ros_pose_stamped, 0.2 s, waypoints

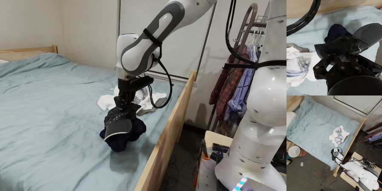R 507 -69 288, 0 -1 -100, 14 99 -1, 37. Camera 201 491 661, 33 -85 -41, -91 -40 9
pose: {position: {x: 0.5065, y: -0.0693, z: 0.2885}, orientation: {x: -0.072, y: -0.997, z: 0.004, w: 0.001}}
gripper: {position: 0.0369}

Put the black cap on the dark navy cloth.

pose: {position: {x: 0.5134, y: -0.0691, z: 0.2846}, orientation: {x: -0.062, y: -0.998, z: 0.000, w: -0.003}}
gripper: {position: 0.0365}
